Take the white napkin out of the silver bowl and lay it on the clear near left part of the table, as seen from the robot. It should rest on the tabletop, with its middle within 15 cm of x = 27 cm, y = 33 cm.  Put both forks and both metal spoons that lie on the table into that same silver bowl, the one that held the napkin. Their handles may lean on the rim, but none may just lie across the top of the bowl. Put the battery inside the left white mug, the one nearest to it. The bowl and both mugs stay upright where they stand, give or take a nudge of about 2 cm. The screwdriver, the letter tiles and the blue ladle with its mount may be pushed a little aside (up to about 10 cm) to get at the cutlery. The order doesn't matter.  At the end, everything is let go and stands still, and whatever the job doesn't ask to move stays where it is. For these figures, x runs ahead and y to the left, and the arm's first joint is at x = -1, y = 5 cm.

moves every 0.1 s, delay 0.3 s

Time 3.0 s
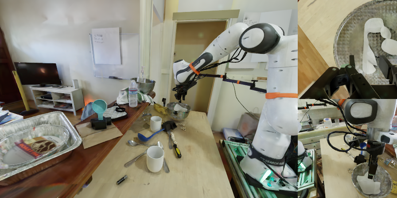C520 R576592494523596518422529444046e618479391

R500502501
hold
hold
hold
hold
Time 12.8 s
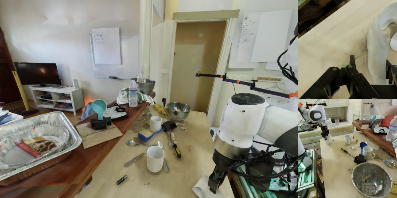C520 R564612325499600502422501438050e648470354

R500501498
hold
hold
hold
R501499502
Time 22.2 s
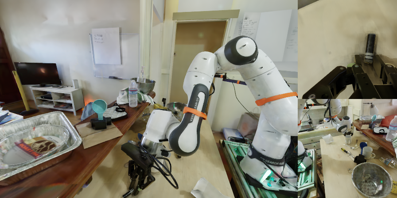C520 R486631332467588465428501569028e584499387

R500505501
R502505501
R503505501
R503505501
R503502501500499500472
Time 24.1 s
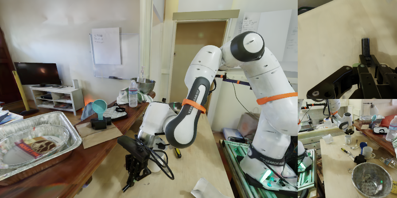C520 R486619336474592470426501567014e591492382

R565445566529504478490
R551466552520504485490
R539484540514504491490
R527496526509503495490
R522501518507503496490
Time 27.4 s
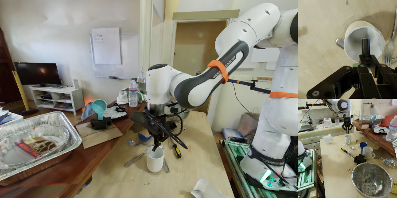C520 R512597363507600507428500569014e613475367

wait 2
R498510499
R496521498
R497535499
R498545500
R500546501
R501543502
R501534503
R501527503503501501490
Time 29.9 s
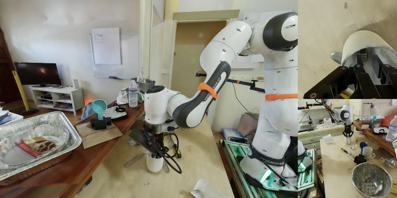C520 R511617362506600507428499569023e603481373

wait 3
R499482499
R499463499
R499453499497485500500
R501448499494469499500
R500460504492456499500
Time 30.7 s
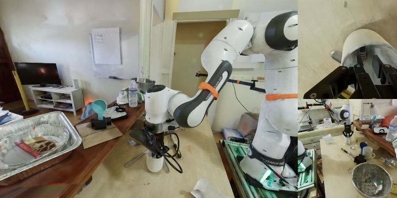C520 R511614362505600508429498570023e605479372

R498474509491450499500
R496488512490447499500
R495495513490445499500
R492498511490444501500
R488497509490444503500
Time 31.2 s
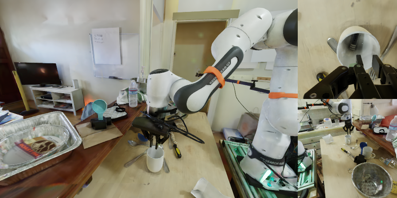C520 R509601365499600503404498529023e612476369

R484499507489444505500
R481501507489444507500
R480505507489444508500
R479508507490444509500
R480510505490444510500
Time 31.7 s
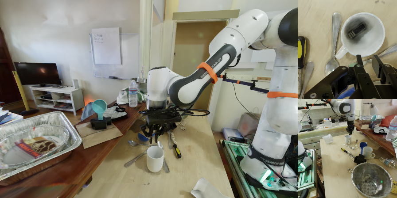C520 R507600371497600495408495462023e612476373

R479512504490445512500
R480513503491445513500e484513528
R480513503491445514500e485514529
R481513503492445515500
R481513503492446517500
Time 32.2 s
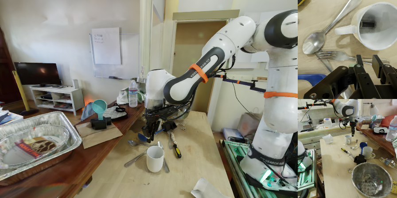C520 R504604376493599485454483413023e610478379

R481514503493446518500
R481514503493446519500
R481514504494449519500
R480515505494452520500
R480519506495463516500
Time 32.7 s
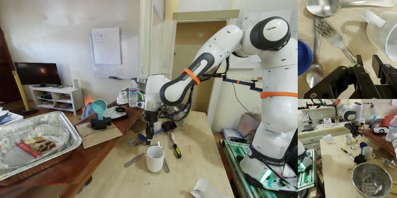C520 R501610379490596475522477405023e607483388

R480523506495473513500
R481516503496484509500
R483508501496490506500e491516518
R485501501497494504500
R487496502498496503500
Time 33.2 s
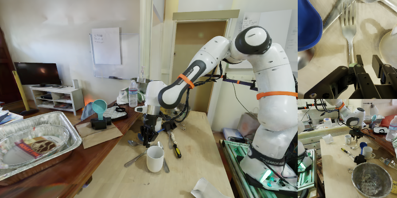C520 R499618381487594467562481424023e604488398

R488495503499497503500
R490496502499498502500
R492497501498498502500
R495499500
R497501499
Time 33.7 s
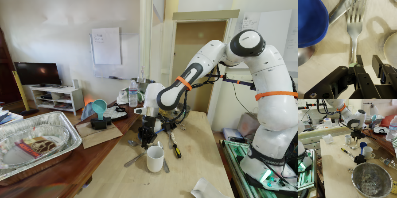C520 R496618381486593466566483427023e603491401

hold
hold
R502499499
R503499500
R503498500
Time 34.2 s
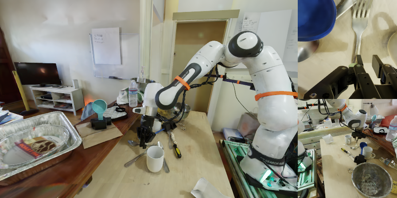C520 R495619381485592464567482428023e602492402

R503498500
R502498501
R502498501
R502498501
R502498501
R502498501
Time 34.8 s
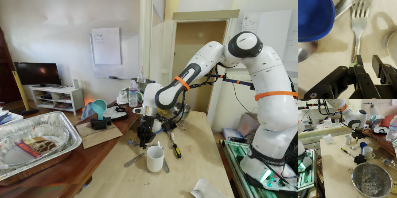C520 R495619381485592463567482428023e602492402

R502498501
hold
hold
hold
hold
R501501499
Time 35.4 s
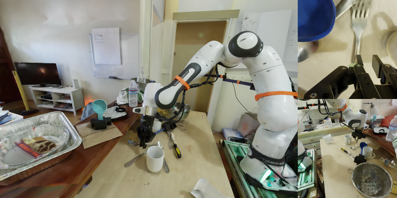C520 R495618381486592464567482428023e602492402

R501501499
R502510500
R502518501
R502525503500501500500
R500531505
R496532506
R493532504
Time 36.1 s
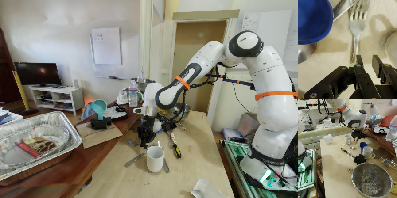C520 R497620381487592463566481428023e602493403

R491527502502501503500
R491523501502500503500
R490518501502500502500
R491515502502500502500
R490513503503500502500
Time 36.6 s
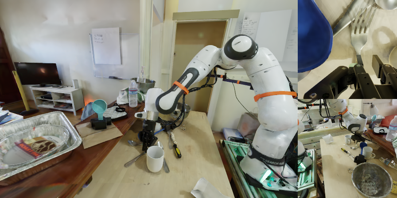C520 R498627382487592462565479427023e600495405

R490511503503500503500
R490511503502500503500
R490510502502500502500
R491510502502500502500
R491510502
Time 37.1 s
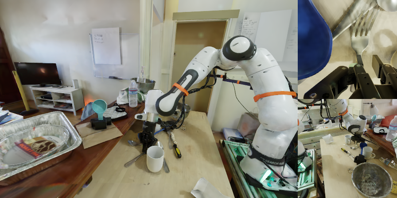C520 R498628382487592462566479427023e599496405

R492507501
R495505500
R497503499
R500500500500500500500
hold
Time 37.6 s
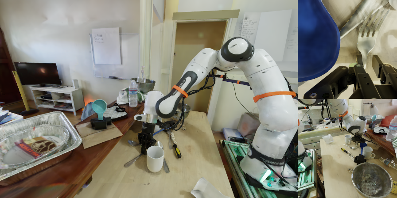C520 R496631382486592464567482428023e598498405

hold
hold
R501500500500500500477
R501500500500500500477
R501500500500500500480
R501500500500500500485
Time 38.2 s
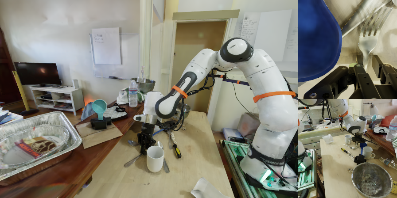C520 R496631382486592464567482428020e598498406

R501498500500500500485
R501497500500500500485
R501489500
R501482500
R501482500
R501482500
R503484500
R504486500
R505487500
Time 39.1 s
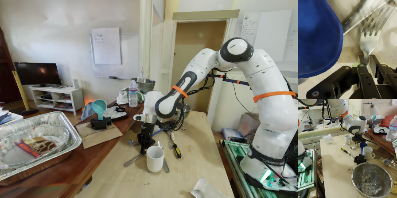C520 R495630382485592464567483428015e598498405

R505488500
R506489500
R506492499
R506495498
R505499498
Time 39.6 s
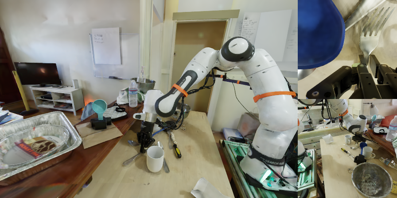C520 R495627383484592464567484428015e599497405

R503501498
R502502499
hold
hold
R498501501
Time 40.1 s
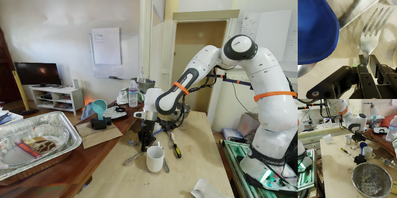C520 R496626382486592464567482428015e600495404

R498500501
R498500501
R498500501
R498500500
R498500500
R498500500
R498500500
R498500500
R498500500
R498500500
R504493510
R510485519
R524475539
R539467554
R552462565
R559460570
R562459569499496500490
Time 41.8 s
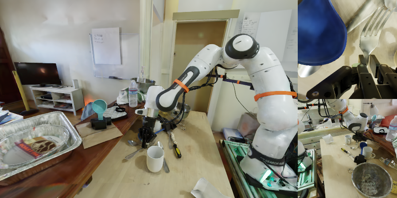C520 R499621391483592463566483427015e606492405

R561459567497493502490
R560460566495491505490
R558461566494489508490e535485490
R555461567493489510490e531491496
R551460568492488511490
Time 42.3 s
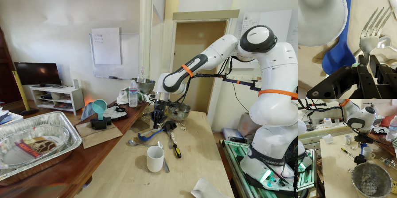C520 R518606419482590460569483430015e623484405

R550462570492488512490
R549466572491488512490
R548480574490489513490
R547494576489489514490e525538553
R548512578489489515490e524551563
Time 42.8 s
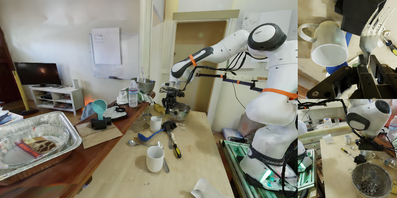C520 R540593446477584452580488441015e635483407

R548524579489489515490
R544531575490490512490
R540533570492492510490
R528533554494494506490
R518532539496496503490
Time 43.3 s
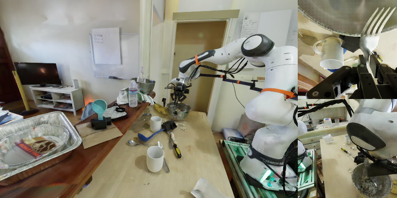C520 R559593473469575441587497451015e643494420

R509524522497496500490
R504516511498496498490
R503509505499496498490
R505506504500497497490
R507506503500497497490
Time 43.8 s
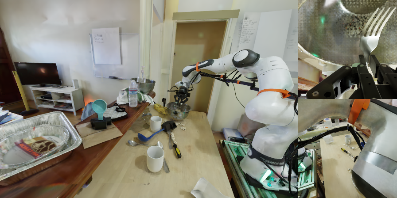C520 R566602486465569437588501453015e647508432

R509507502499498497490
R507508502499498498490
R504507502
R501505501
R500502500
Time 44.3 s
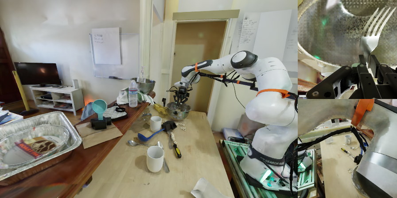C520 R567602487468570436589500455015e646510433

hold
hold
hold
hold
hold
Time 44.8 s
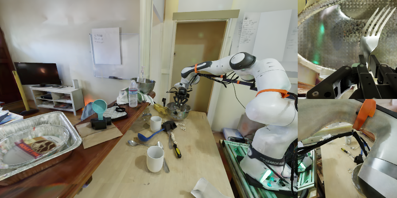C520 R567603487468570436590500455015e645512434

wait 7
R501509502
R502520504
R503526506
R502530507
R500525508500501500520
R497519509501501501520
R495513510502502501519
R494510510502502501510
R495510510
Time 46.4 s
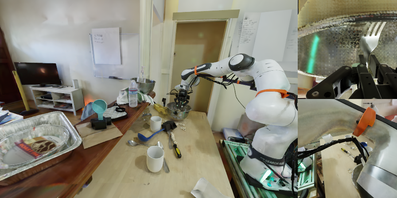C520 R569609487470569434590498457025e645514435

R495510509
R495509508
R497508505
R498505503
R499502501
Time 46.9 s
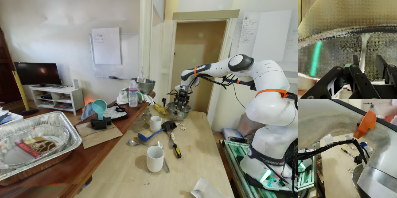C520 R569610488469570436590499455035e645515436

hold
R501498500
R501498500
R501498499
R501499498
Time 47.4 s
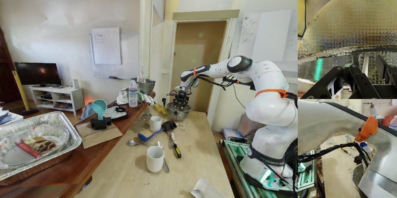C520 R568612489468570436589500455035e645516436

R501499498
R501499498
R501499498
R501499498
R501499498
R501499498
R501499498
R501499498
R501499498
R501499498
R501499498
R501499498
R501499498
R501499499
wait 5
R500484499
R500468498
R492457482502499500500
R484451466503498500500
R474456443507496500500
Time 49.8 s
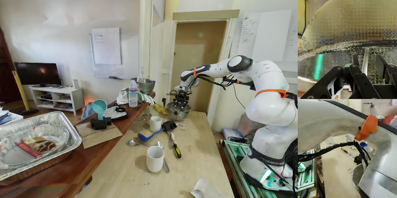C520 R568610489469570436590499456035e645513435

R468465427511494499500
R466483417516492499500
R467496412518491499500
R471508412519490499500e474437424
R474515415520489499500e469445424
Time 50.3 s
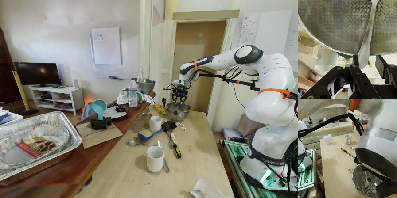C520 R558594472474575439593503464035e643499424

R475519420521488499500
R473519423521488498500
R470519425521487498500
R467519426520486499500
R464518427519486499500
